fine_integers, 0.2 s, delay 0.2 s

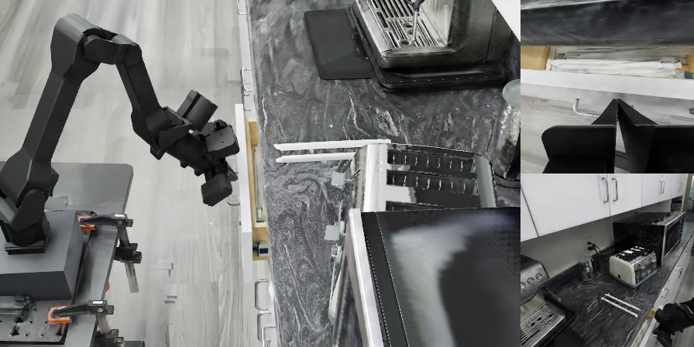R 356 233 -65, 62 21 -76, 15 -98 -15, 0. Camera 355 -771 864, 4 74 -68, 100 -6 0
35641,23306,-6520,-27790,-1310,-9897,25

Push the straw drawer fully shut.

37649,23329,-6534,-27647,-1373,-10340,114
